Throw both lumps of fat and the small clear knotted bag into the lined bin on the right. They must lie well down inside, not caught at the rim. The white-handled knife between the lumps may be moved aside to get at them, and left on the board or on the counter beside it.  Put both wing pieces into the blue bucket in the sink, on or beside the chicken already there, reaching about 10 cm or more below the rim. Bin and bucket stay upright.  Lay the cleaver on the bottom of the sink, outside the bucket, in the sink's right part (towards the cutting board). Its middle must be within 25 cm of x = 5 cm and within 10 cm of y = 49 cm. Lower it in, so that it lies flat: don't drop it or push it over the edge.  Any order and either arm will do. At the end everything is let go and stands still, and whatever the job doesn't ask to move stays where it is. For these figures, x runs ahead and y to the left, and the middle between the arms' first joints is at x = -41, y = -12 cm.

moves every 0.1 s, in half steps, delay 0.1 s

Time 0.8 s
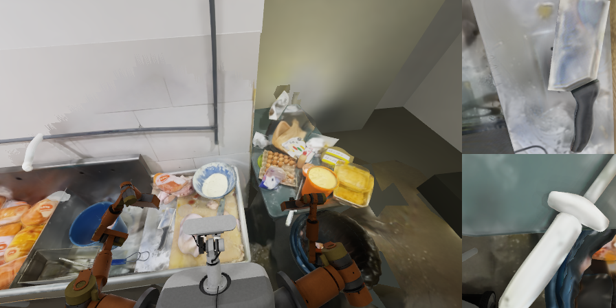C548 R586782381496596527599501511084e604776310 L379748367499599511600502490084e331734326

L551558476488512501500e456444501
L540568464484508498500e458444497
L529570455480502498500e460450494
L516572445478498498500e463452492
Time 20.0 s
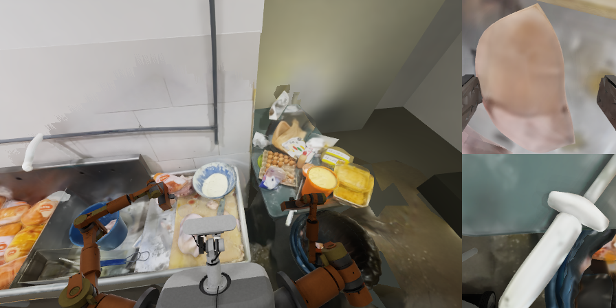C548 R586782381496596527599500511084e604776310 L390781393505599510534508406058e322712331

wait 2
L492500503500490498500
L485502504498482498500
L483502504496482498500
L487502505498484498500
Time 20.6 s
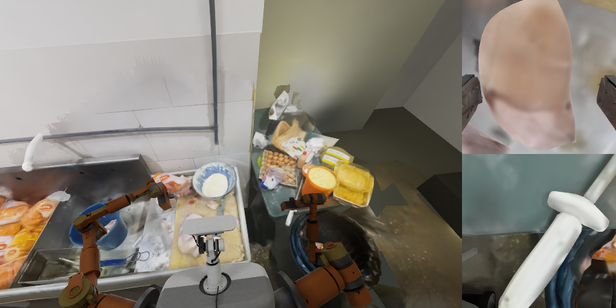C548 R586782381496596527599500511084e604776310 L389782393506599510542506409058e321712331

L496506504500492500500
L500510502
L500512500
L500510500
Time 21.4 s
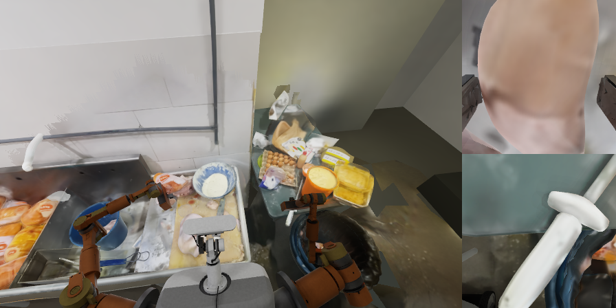C548 R586782381496596527599500511084e604776310 L388785393506599509547505412058e321713330

L500506500
L500504500
L500504500
L500506500
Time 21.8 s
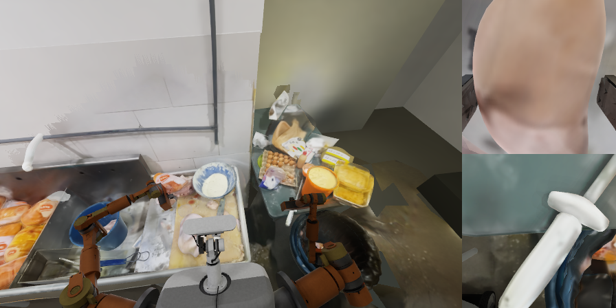C548 R586782381496596527599500511084e604776310 L388786394506599509547505412058e322714330

L500506502
L500506502
L500500500
L500500500
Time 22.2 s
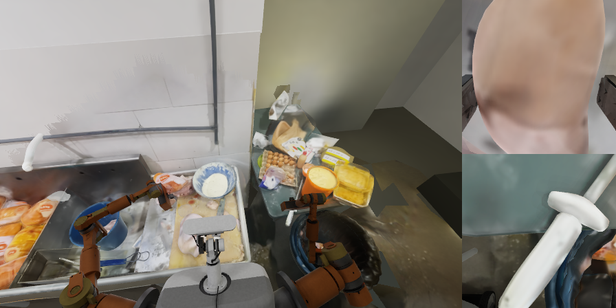C548 R586782381496596527599500511084e604776310 L388786394506599509546505412058e322714330

L500502500
L500498500
L500498498
L498498498
hold
L500498500500500500495
L500498500500500500495
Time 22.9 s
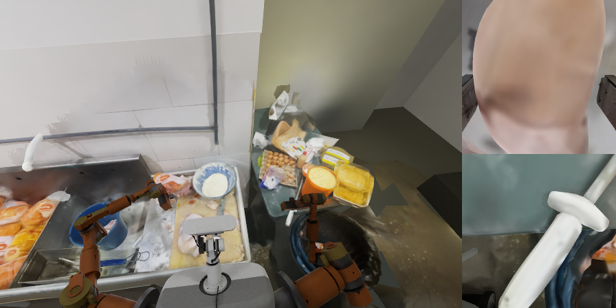C548 R586782381496596527599500511084e604776310 L388786394506599509547505412057e321714330

L500498500500500500492
L500500500500500500492
L500500500500500500492
L500500500500500500492
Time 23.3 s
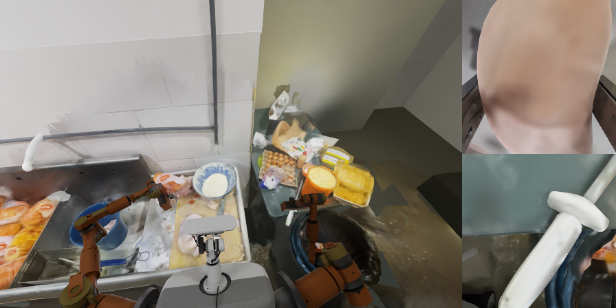C548 R586782381496596527599500511084e604776310 L388786394506599510547506412046e321714330

L500500500500500500492
L500500498500500500492
L500500500500500500492
L500500500500500500495
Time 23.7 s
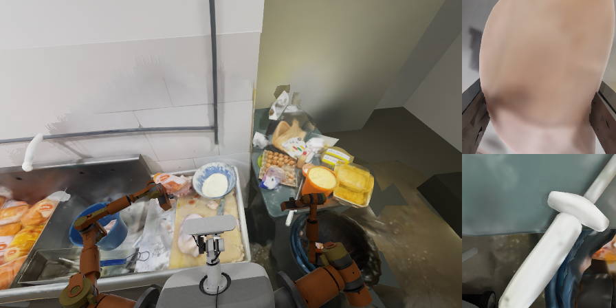C548 R586782381496596527599500511084e604776310 L388786394506599510547506412040e321714330

L500500500500500500495
L500488498500500500506
L500474498
L484450500501500494500
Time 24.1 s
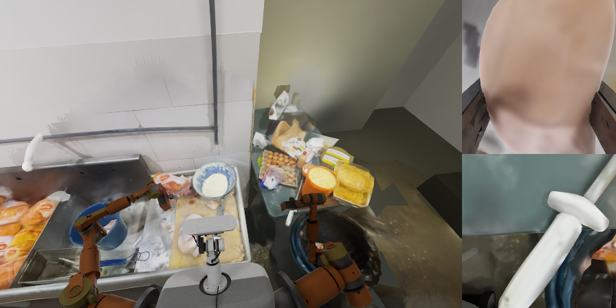C548 R586782381496596527599500511084e604776310 L387785393505599509547505412040e320713329

L472428503501500488500
L451424509504498480500
L434424513505498474500
L432432512505498474500
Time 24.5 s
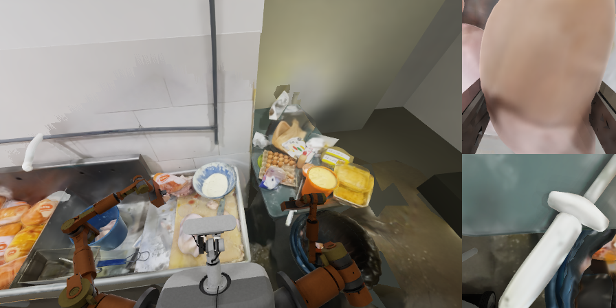C548 R586782381496596527599500511084e604776310 L380771393517598510547501412040e313708324

L436438513505496476500
L455458507502496482500
L473474505501498490500
L490488503
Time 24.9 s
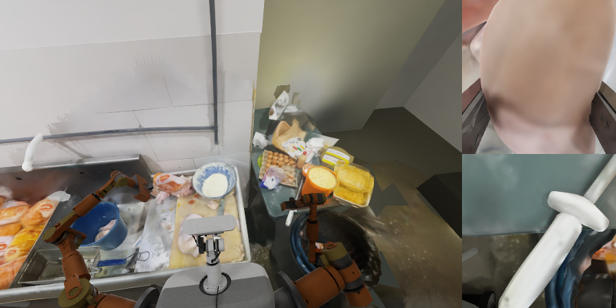C548 R586782381496596527599500511084e604776310 L369759396531594513548496412040e304705315

hold
hold
hold
L456522499500494500500e486504480
L342574492495482506500e459510433
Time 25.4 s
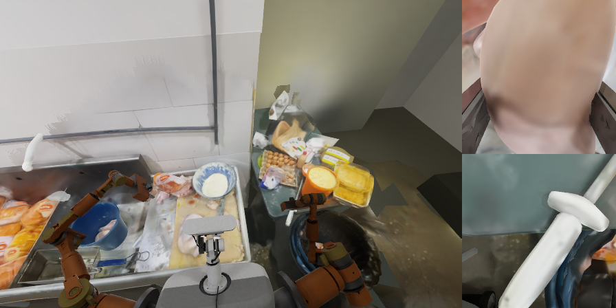C548 R586782381496596527599500511084e604776310 L367759396533593514549496413040e302705312

L210620463490466515500e438506390
L303580464493476511500e458500425
L278566435492476515500e460486423
L207566401491474523500e453472400
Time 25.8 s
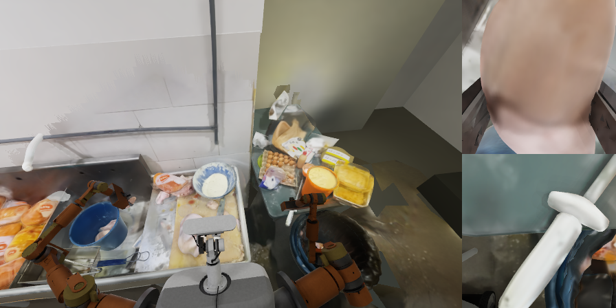C548 R586782381496596527599500511084e604776310 L322776390523596515564497423040e293705297

L309536426492482517500e473478439
L408514455497492508500e487486468
L450506476500496504500e492492483
L481502490
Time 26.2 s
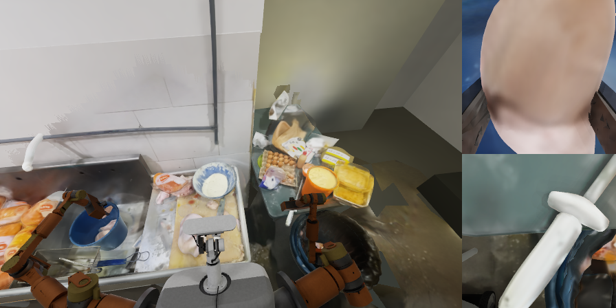C548 R586782381496596527599500511084e604776310 L286784377511599513572501430040e287701285

hold
hold
hold
L492522503500502502500e504510504
L473580503501506506500e513534512
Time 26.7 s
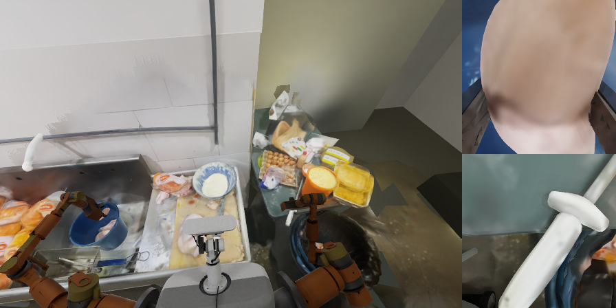C548 R586782381496596527599500511084e604776310 L284785376510599513572501431040e287702284

L453644493503508508500e521562512
L440682465499510512500e525578507
L440670443496510514500e525574497
L461618449497506510500e517552492
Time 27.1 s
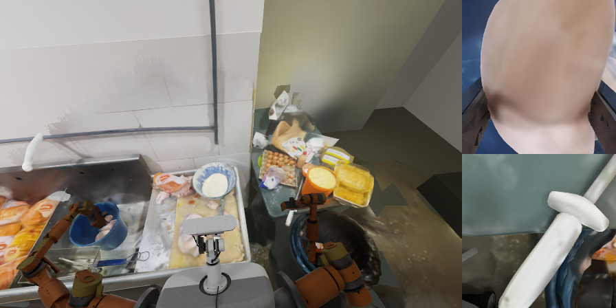C548 R586782381496596527599500511084e604776310 L274814373504599514567508426040e291713286

L487548474e507522495
L499508494
hold
hold
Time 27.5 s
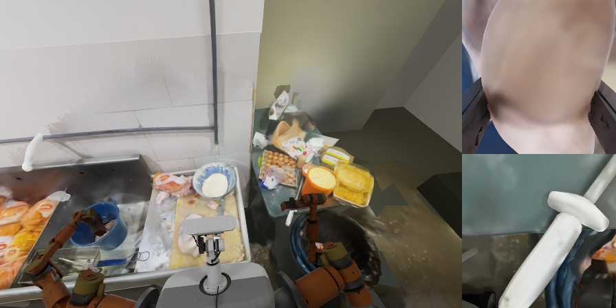C548 R586782381496596527599500511084e604776310 L270825368501599512565509425040e293719285

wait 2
L500504500
L500510500
L500512500
L500512500
L500510500
L500510500
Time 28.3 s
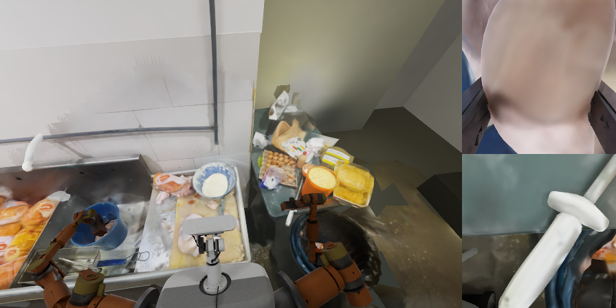C548 R586782381496596527599500511084e604776310 L270827368501599512565509425040e294720286

L500512500
L502512500
L502512500
L500510500
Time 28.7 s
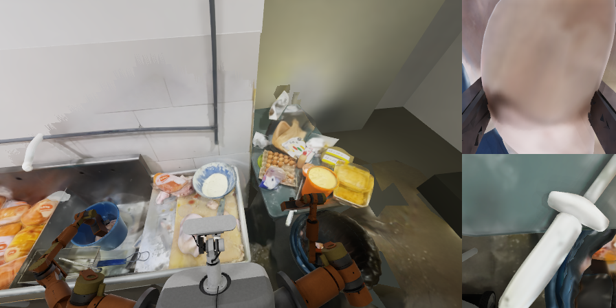C548 R586782381497596527599500511084e604776310 L270829368501599512565509425040e295722286

L500500500
L500500500
hold
L500500500
L500498498
L500496498
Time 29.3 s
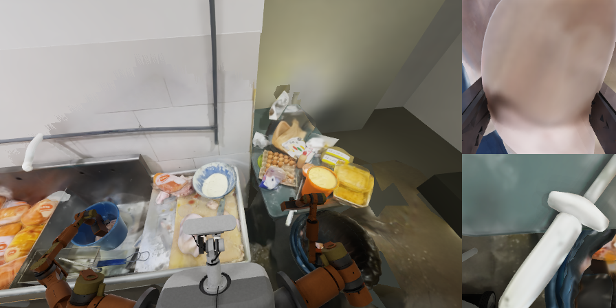C548 R586782381497596527599500511084e604776310 L269829368501599513566509425040e295722287

hold
L500498498
L500498500
hold
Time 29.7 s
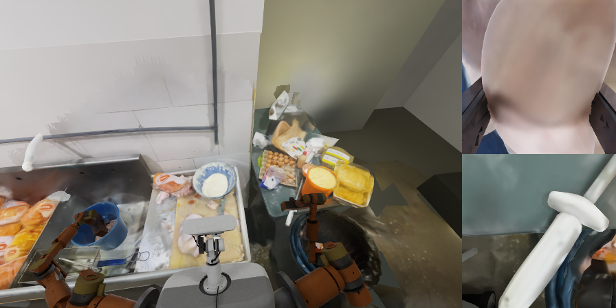C548 R586782381497596527599500511084e604776310 L270829368501599513565509425040e295722286

hold
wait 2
L502500500500500500524
L500500500500500500524
L500500500500500500507
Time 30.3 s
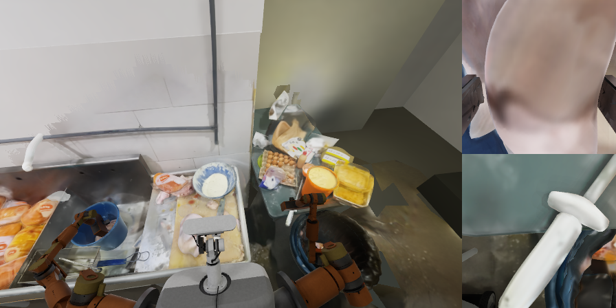C548 R586782381497596527599500511084e604776310 L270829368501599513565509425060e295722286

hold
hold
hold
L500486500
L500472498
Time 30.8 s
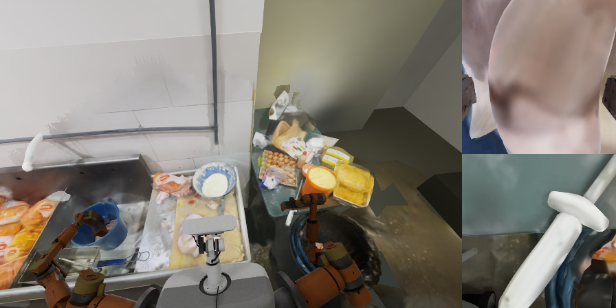C548 R586782381497596527599500511084e604776310 L270829368501599513565509425064e294721286

L502440500
L504414502500498500500
L522404504500494500500
L541400509500492500500
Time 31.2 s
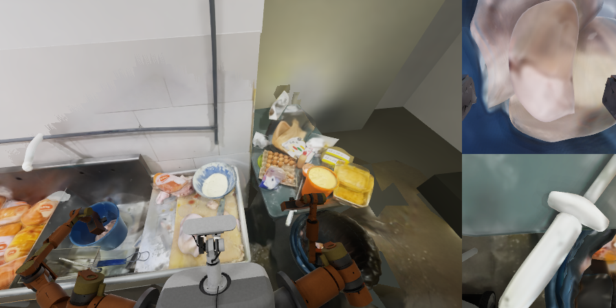C548 R586782381497596527599500511084e604776310 L272815367501599512566508426064e290713282

L547402511500490500508
L557406512500490500508
L555406512500490500506
L555406512500490500500
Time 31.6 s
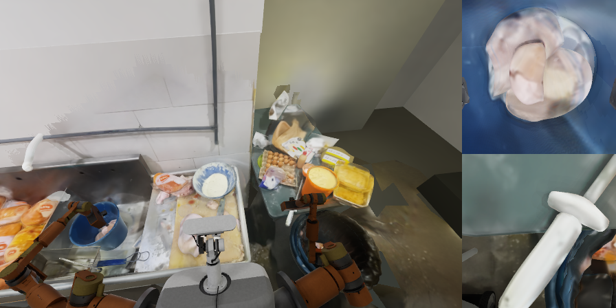C548 R586782381497596527599500511084e604776310 L283795369500599511572507431073e286704279

L557406514500490500505
L559406515500490500500
L555412514500490498500
L553416514500490498500
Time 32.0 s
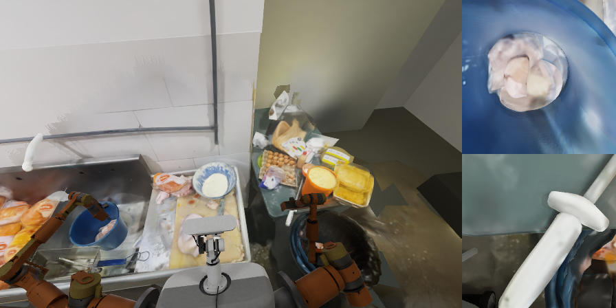C548 R586782381497596527599500511084e604776310 L295775371499600510578507437079e286701280

L537440510500494500505
L521464508502498500505
L509482505
L502496500
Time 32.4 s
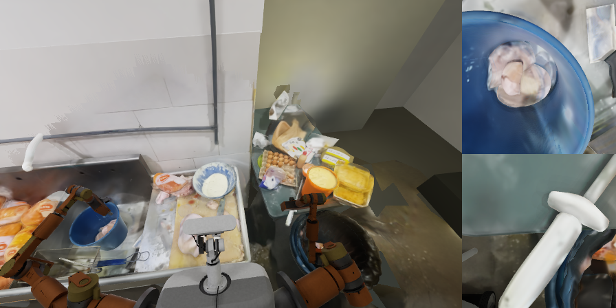C548 R586782381497596527599500511084e604776310 L302764373499599510580507441083e287702284

hold
hold
L536516522502500496500e510514521
L626550577508500485500e533538566
L730574624515504474500e564556614
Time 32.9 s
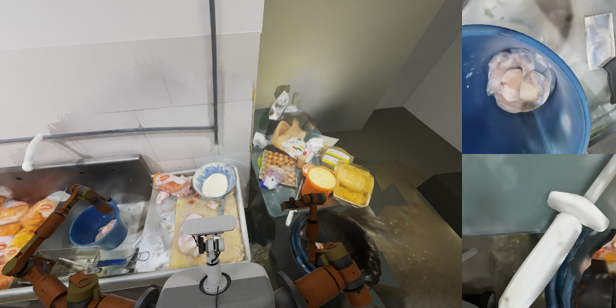C548 R586782381497596527599500511084e604776310 L308766378502599513581506442083e289704288

L795568636518508468500e587558637
L788544607513510471500e592542629
L698516565510508481500e567522586
L580502523505504492500e526506533
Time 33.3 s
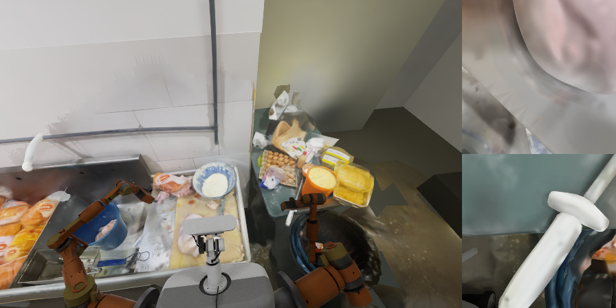C548 R586782381497596527599500511084e604776310 L364778402523595522578495438083e304714311

L512500503
hold
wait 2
L500508502500496500500
L500516504500492500500
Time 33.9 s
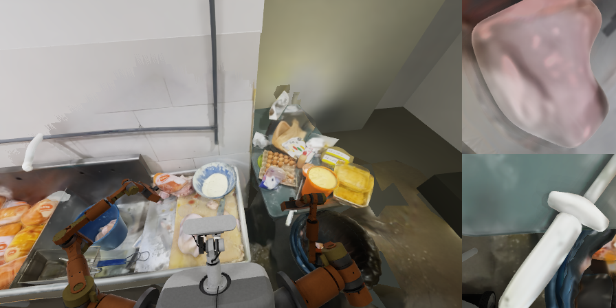C548 R586782381497596527599500511084e604776310 L369778403525594523578495438083e307715315

L499518506498492500500
L500512504
L502512502
L504514502
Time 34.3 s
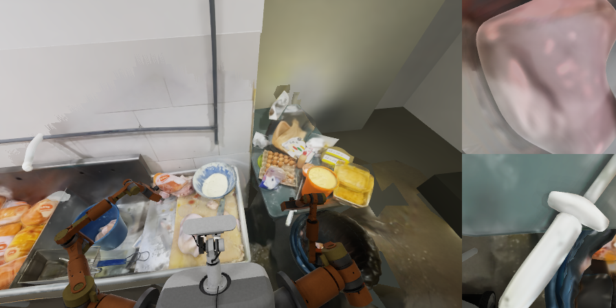C548 R586782381497596527599500511084e604776310 L369781405524594524581495441083e308715315

L504514502
L504512502
L502512502
L502510502
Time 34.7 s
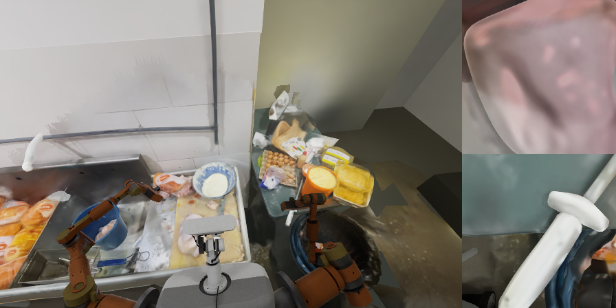C548 R586782381497596527599500511084e604776310 L370784405524594524581494441083e309716316

L502508502
L502508502
L502508502
L502508502
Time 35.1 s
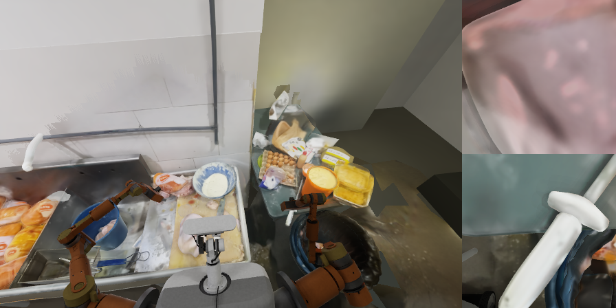C548 R586782381497596527599500511084e604776310 L370785406524594524581494442083e309717316

L500506500
L500506500
L500506500
L500506502
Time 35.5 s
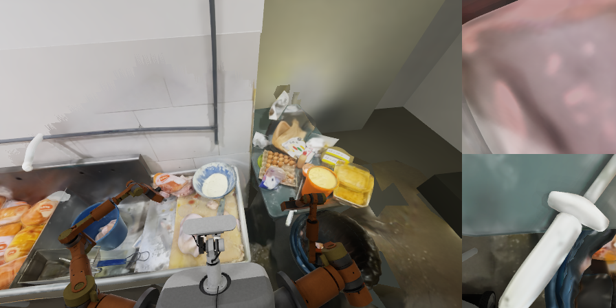C548 R586782381497596527599500511084e604776310 L371786406524594524581494442083e310717316

L502504502
L502504500
L500506500
L500500500
L500500500
L500502498
L500498498
L500496498
hold
L498500500500500500495
L498498500500500500495
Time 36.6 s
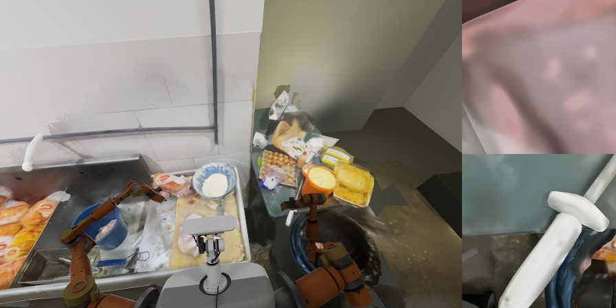C548 R586782381497596527599500511084e604776310 L371787406524594524581494442082e310718317

L500498500500500500492
L500500500500500500492
L500500500500500500492
L500498500500500500492
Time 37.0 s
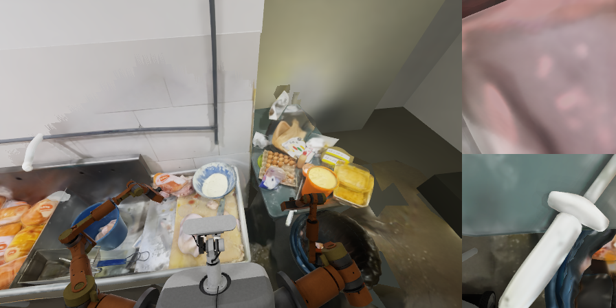C548 R586782381497596527599500511084e604776310 L371787406524594524581494441072e310718316

L500498500500500500492
L500500500500500500495
L496488496500500500495
L495476493500500500506
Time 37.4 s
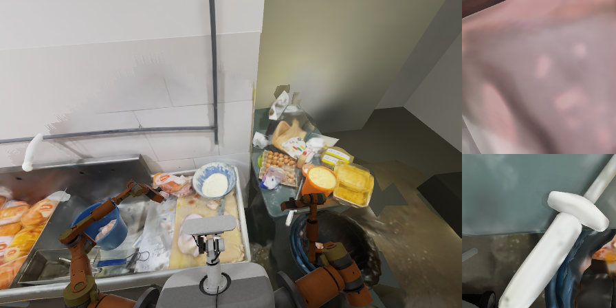C548 R586782381497596527599500511084e604776310 L371787406524594524581494441071e309717316

L477454485
L462434478502502498500
L443428471506504499500
L429430470506506501500
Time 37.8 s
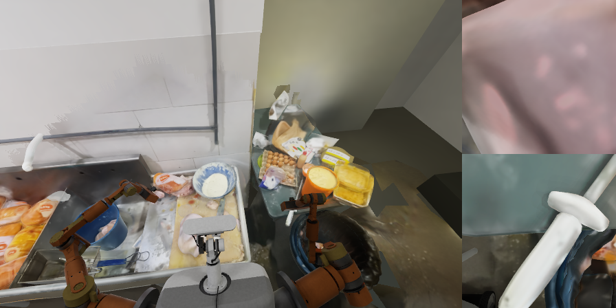C548 R586782381497596527599500511084e604776310 L364777401524594524580495440071e304713311

L423434467506506501500
L423434467506506499500
L419434467506506499500
L419434467508504499500
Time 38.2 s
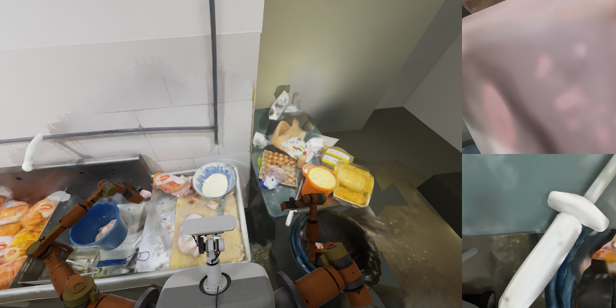C548 R586782381497596527599500511084e604776310 L348763394526593527577497436071e294705299

L421434467508504499500
L419436465506506501500
L421434467506506499500
L423434467506506499500
